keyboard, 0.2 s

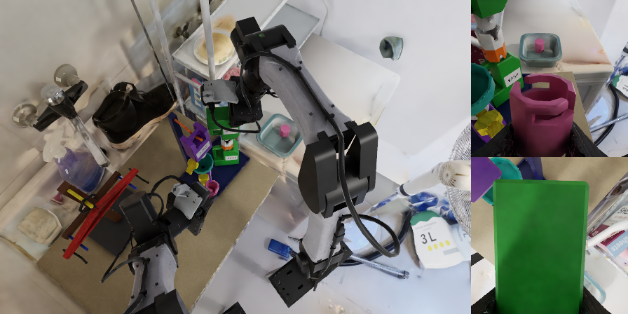R -5 643 378, -32 95 -2, -10 -1 100, 40. L -66 727 208, 62 41 67, 75 -3 -67, 32. Camera 987, 0 92 39, 100 0 0

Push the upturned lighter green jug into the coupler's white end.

R> d1 f1 s1 x40 L> x32
